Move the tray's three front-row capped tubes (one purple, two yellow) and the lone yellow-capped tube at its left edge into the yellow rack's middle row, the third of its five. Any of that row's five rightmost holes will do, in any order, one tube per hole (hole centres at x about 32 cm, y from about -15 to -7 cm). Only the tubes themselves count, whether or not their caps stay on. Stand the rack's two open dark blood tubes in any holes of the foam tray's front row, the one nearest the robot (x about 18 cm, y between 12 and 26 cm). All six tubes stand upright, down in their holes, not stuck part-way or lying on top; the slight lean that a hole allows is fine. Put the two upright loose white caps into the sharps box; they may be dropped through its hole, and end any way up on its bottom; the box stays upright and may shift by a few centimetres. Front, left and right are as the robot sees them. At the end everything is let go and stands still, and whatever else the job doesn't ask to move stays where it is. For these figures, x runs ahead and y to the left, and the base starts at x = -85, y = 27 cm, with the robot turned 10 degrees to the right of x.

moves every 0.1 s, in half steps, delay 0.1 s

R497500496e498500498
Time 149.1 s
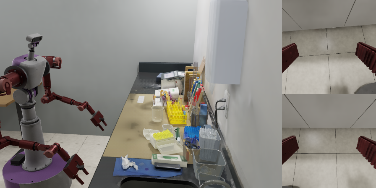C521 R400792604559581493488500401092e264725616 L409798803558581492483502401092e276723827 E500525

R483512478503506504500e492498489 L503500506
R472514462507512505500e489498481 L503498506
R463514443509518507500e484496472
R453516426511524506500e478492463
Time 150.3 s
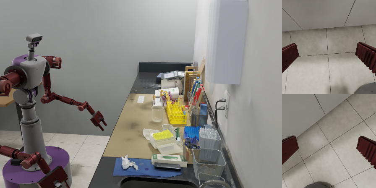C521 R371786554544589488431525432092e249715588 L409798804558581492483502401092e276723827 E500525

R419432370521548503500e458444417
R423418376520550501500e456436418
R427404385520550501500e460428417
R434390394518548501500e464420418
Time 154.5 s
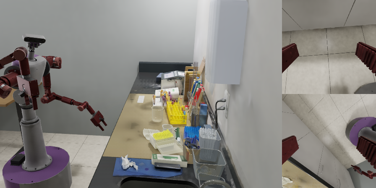C521 R344641569501600500429501570092e265596540 L409798803558581492483502401092e276723827 E458533

B510500510
B514501514
B518501517
B519501518
B519502518
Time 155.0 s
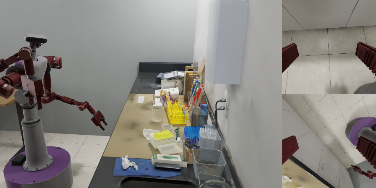C521 R351641570501600500427500569092e271596539 L410798806558581494486502401092e277723827 E458533

B520502518
B520502518
B520502518
B520502518
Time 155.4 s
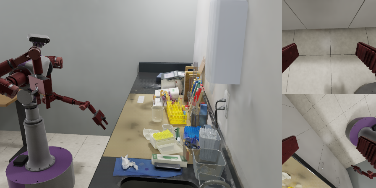C521 R361641573501600500425500566092e283596539 L412798811558581496489502401092e278723827 E458533

B519502518
B519502518
B519502518
B519502518
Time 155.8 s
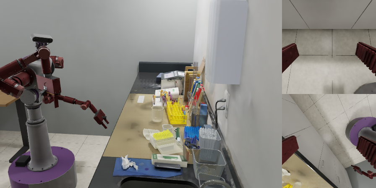C521 R371641576501600500423500563092e294596539 L414798815558581498493502400092e279723827 E458533

B520502517
B520502518
B520502518
B520502518
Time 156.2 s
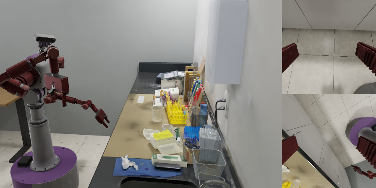C521 R381641579501600500421500561092e305596540 L416798820558581500496502400092e281723827 E458533

B519502518
B519502518
B519502518
B520502518
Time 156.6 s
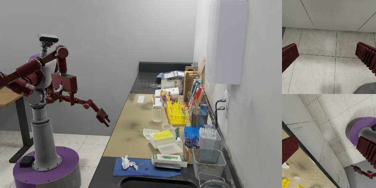C521 R390641583501600500419500558092e316596541 L417798824558581502499502400092e282723827 E458533

B520502518
B520502518
B520502518
B520502518
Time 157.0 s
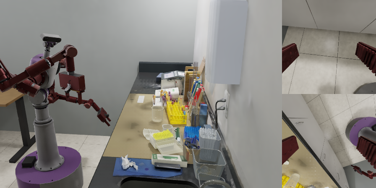C521 R400641587501600500417500555092e327596542 L418798829558581504503502400092e284723827 E458533

B519502518
B519502518
B519502518
B520502518
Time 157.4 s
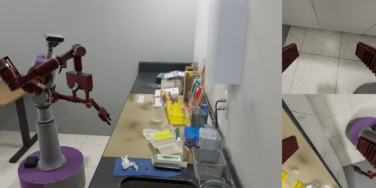C521 R411641592501600500415500552092e340596545 L420798835558581506507502400092e285723827 E458533

B520502518
B520502517
B520502518
B520502518
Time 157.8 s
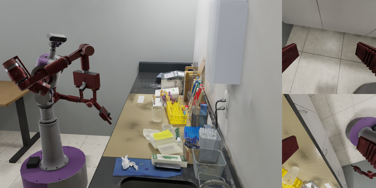C521 R419641596501600501413500549092e350596547 L421798839558581507510502400092e286723828 E458533

B520502518
B520502518
B519502518
B519502518
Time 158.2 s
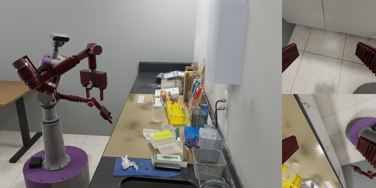C521 R428641600501600501411500546092e360596549 L422798844557581509513502401092e288723828 E458533

B519502518
B520502518
B520502518
B520501518
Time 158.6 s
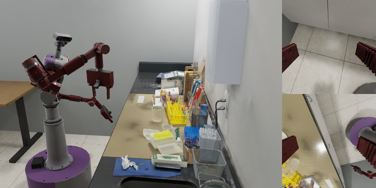C521 R437641606501600501410500543092e371596552 L422798848557581511516502401092e289723828 E458533

B520501518
B520501518
B520502518
B520502518
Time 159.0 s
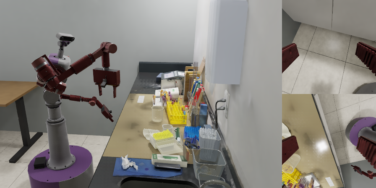C521 R446641611501600501408500540092e382596555 L423798853557581513520502402092e290723828 E458533

B519502518
B519502518
B519502518
B520502518
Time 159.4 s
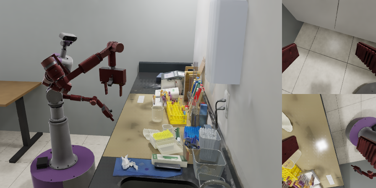C521 R456641618501600501407500537092e394596559 L423798859556581516523502403092e292723829 E458533

B520502517
B520502518
B520501518
B520501518
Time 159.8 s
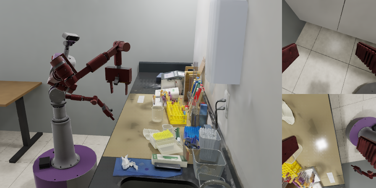C521 R464641624501600501406500533092e404596563 L424798864555581517527502404092e293723829 E458533

B520501518
B520502518
B520502518
B520502518
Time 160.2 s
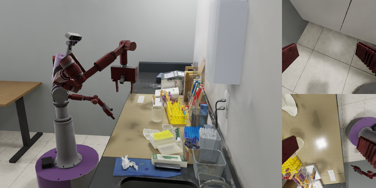C521 R471641629501600501405500531092e413596567 L424798868555581519530502404092e294723829 E458533

B519502518
B519502518
B519501518
B520501518
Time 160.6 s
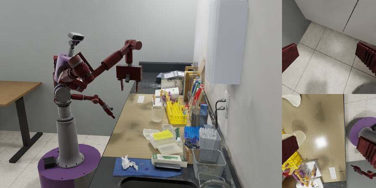C521 R479641636501600501404500527092e423596572 L424798873554581521533502406092e296723830 E458533

B520501518
B520502518
B520502518
B520502518
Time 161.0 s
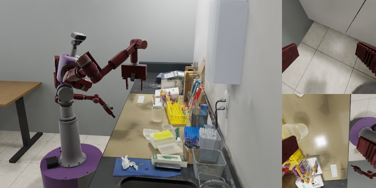C521 R487641643501600501403500524092e433596577 L423798877553581523536502407092e297723830 E458533

B520501518
B520501518
B520501518
B520502518
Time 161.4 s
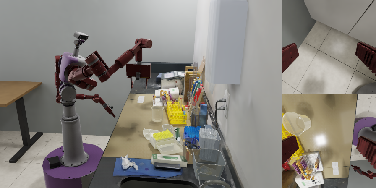C521 R495641650501600501402500521092e443596582 L423798882553581525539502408092e298723831 E458533

B520502517
B520502518
B520501518
B519501518
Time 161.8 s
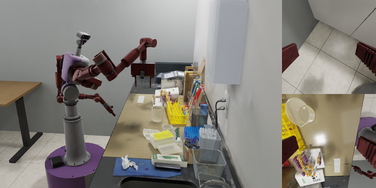C521 R503641658501600501401500517092e454596589 L422798888552581527543502410092e300723832 E458533

B519501518
B519502518
B520502518
B520502518
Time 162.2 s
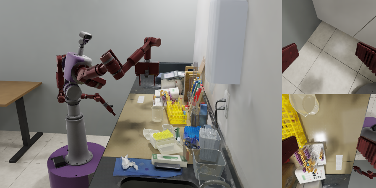C521 R509641665501600501401500514092e462596594 L421798892551581528545502411092e301723832 E458533

B520501518
B520501518
B520501518
B520501518
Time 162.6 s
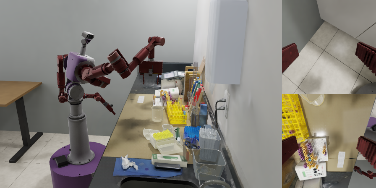C521 R516641673501600501401500511092e472596600 L420798897550581530548502413092e302723833 E458533

B520501518
B520501518
B520502518
B520502518
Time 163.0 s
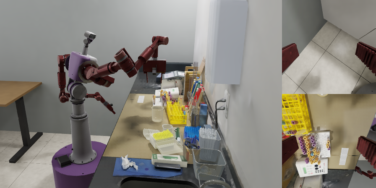C521 R522641681501600501400500507092e480596607 L419798901549581531551502414092e303723833 E458533

B515501513
B510501508
B505500504
hold
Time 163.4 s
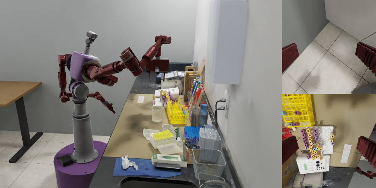C521 R527641688501600501400500504092e487596612 L418798905548581533554502416092e304723834 E458533

hold
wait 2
R501540512e506510501
R494624531498500500500e516536496
R473682542e519556492
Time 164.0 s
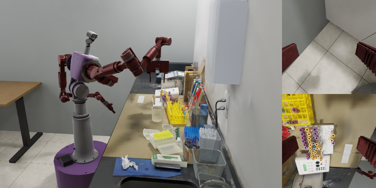C521 R527648690500600501400500505092e488598612 L418798905548581533554502416092e304723834 E458533

R464650533500498502500e511546491
R479566513e503522496
R496514502
hold
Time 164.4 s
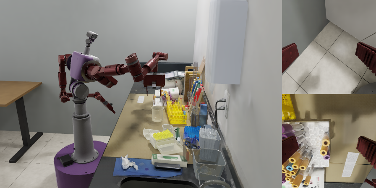C521 R522671695499600500400499504092e491605611 L418798905548581533554502416092e304723834 E458533

hold
hold
R502510502500500498463
R504522502498500498463
R504528500498500498484
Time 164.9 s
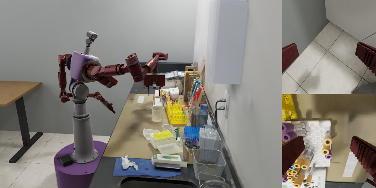C521 R523672695500600500400500504066e491605611 L418798905548581533554502416092e304723834 E458533

R500530500
R500518500
R500508500
R500506500
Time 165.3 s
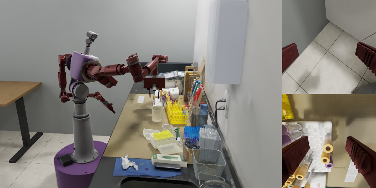C521 R523677695501600499400501504056e491606611 L418798905548581533554502416092e304723834 E458533

R500504500500500500460
R500500500500500500460
R500500500500500500475
R500500500500500500488
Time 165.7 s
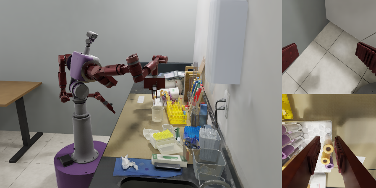C521 R523677695501600499400501504018e491606611 L418798905548581533554502416092e304723834 E458533

R500500500500500500495
R500500500500500500495
R500500500500500500495
R500472500500500500504
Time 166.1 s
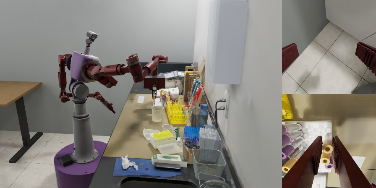C521 R523677695501600499400501504015e491606611 L418798905548581533554502416092e304723834 E458533

R500444500
R500418500
R500406500e493462509
R507412491e491466505
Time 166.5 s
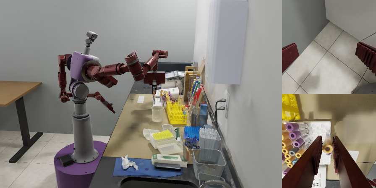C521 R523665695501600499400501504015e491603612 L418798905548581533554502416092e304723834 E458533

R516422478
R524444465
R529460458
R529464454
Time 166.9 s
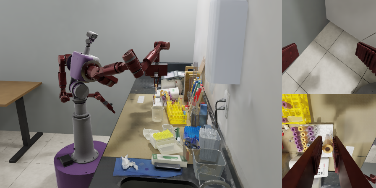C521 R527651690501600499400501504015e489599612 L418798905548581533554502416092e304723834 E458533

R531464454
R517480474
R503494494
hold
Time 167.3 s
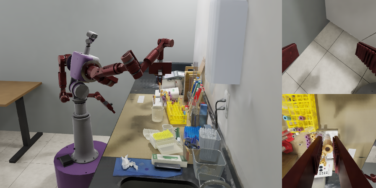C521 R532646683501600499400501505015e488601610 L418798905548581533554502416092e304723834 E458533

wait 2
R509500493e500504498
R533504474500498500500e497508494
R558510449e495514491
R577516422500498498500e492518487
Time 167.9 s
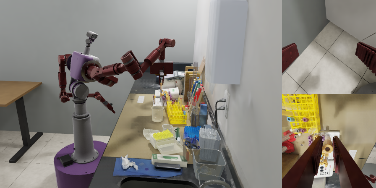C521 R536646679502600500400502503015e488602610 L418798905548581533554502416092e304723834 E458533

R585522399496498498500e490522483
R579528384494500501500e492522485
R566532377494500503500e490522485
R551532383492498503500e490520485
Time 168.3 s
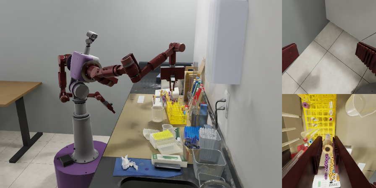C521 R555652654502600496400502500015e486606607 L418798905548581533554502416092e304723834 E458533

R533526407494500503500e493516489
R518516444496500502500e495510495
R505508477e498504498
R500502496
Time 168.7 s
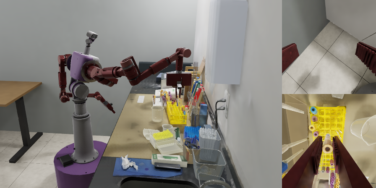C521 R560655641500600493400500500015e485609605 L418798905548581533554502416092e304723834 E458533

hold
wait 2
R502514500e500506498
R502542500e497516494
R502548500e497518492
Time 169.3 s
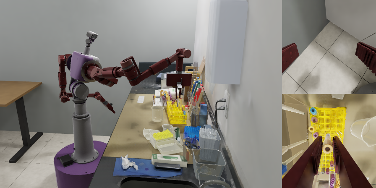C521 R560658641500600493400500499015e485609605 L418798905548581533554502416092e304723834 E458533

R500524500e498510496
R500504500
hold
hold
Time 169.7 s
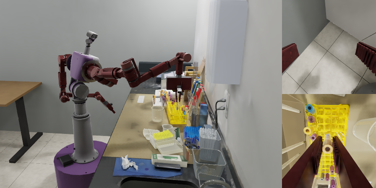C521 R560662640500600493400500499015e484612604 L418798905548581533554502416092e304723834 E458533

hold
R500504500
R502508498
R502514498
R500518500
R500524500
R500528500
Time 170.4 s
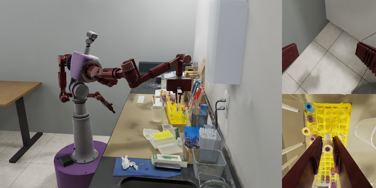C521 R560665640500600493400500499015e484612603 L418798905548581533554502416092e304723834 E458533

R500524500
R500522500
R500526500
R500530498
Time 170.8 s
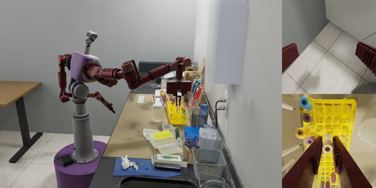C521 R560670641500600493400500499015e483614602 L418798905548581533554502416092e304723834 E458533

R500530498
R500528500
R500528500
R498520500
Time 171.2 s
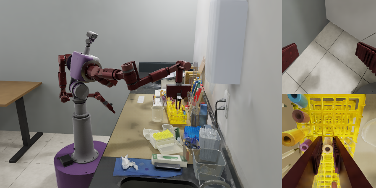C521 R560677640500600493400500499015e483616602 L418798905548581533554502416092e304723834 E458533

R498510500
R500506500
R500504500500500500514
R500502500500500500508
